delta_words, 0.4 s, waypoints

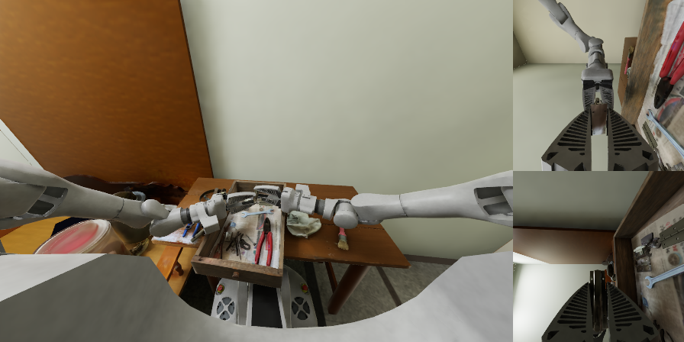R 2 412 512, -90 7 44, 8 100 0, 30. L -22 412 470, 94 -3 33, 3 100 0, 31. Base. Camera 582, -1 51 86, 100 1 0

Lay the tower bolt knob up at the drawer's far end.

R down 1 ccw 1 close 7 L up 2 away 1 tipaway 0 open 26 B500500500
